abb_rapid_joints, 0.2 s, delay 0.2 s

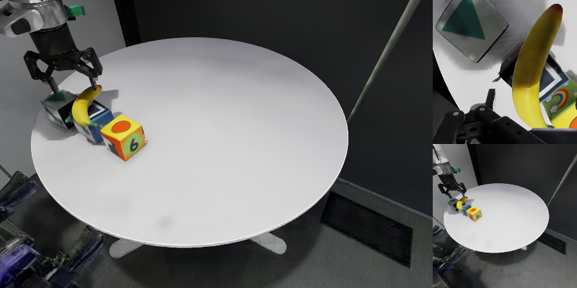R joints 46 29 -28 -130 31 152 132, 509 144 143, 1 2 -100, 68 -73 -1, 84. Camera 239 -424 517, 59 34 -73, 52 -85 3
MoveAbsJ [46.2,29.1,-27.5,-129.5,31.3,152.3,131.5], vmax, fine, tool0;
g_MoveTo 83.8;

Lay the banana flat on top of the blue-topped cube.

MoveAbsJ [49.9,24.9,-31.6,-131.3,26.2,149.2,136.1], vmax, fine, tool0;
g_MoveTo 83.4;
